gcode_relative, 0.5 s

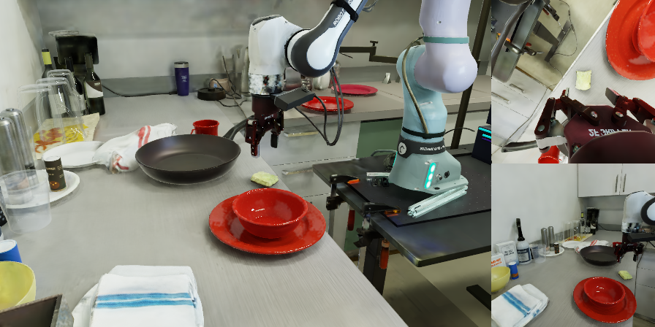R 457 -39 95, 0 -1 -100, 79 61 -1, 83. Camera 751 869 465, -24 -89 -39, -97 26 0

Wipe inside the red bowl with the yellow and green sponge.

G91 G1 X0.1 Y0.5 Z0.7 A0.0 B0.0 C0.0 S83.8
